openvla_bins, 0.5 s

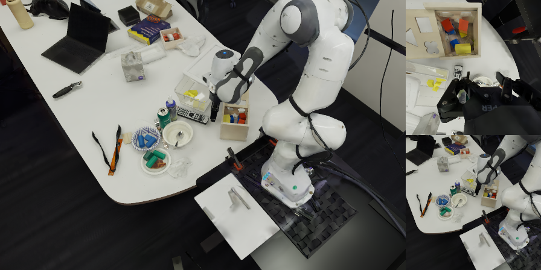R 53 -96 1355, -8 62 78, -18 76 -62, 77. Camera 1274, 0 -55 -83

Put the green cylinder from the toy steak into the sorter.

86 147 117 131 138 138 220
